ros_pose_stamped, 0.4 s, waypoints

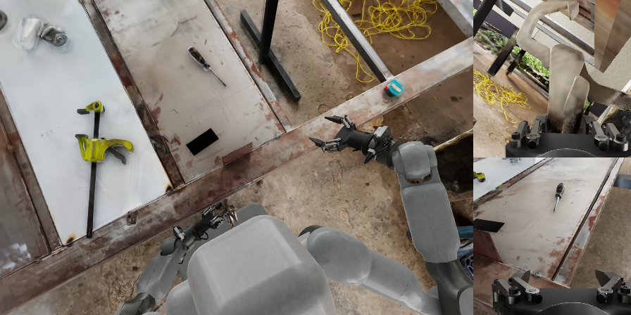R 300 -448 139, 75 32 -58, 39 -92 1, 89. L 276 -98 -243, 22 -97 -2, -79 -19 59, 46. Camera 87 -35 1103, 25 -14 -96, -48 -88 0
right_pose: {position: {x: 0.3001, y: -0.4484, z: 0.1388}, orientation: {x: -0.870, y: -0.179, z: -0.450, w: 0.089}}
right_gripper: {position: 0.0894}
left_pose: {position: {x: 0.2762, y: -0.0975, z: -0.2427}, orientation: {x: 0.667, y: -0.251, z: 0.388, w: 0.585}}
left_gripper: {position: 0.0459}

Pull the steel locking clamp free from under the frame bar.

left_pose: {position: {x: 0.2297, y: 0.0405, z: -0.2437}, orientation: {x: 0.728, y: -0.275, z: 0.311, w: 0.546}}
left_gripper: {position: 0.0024}
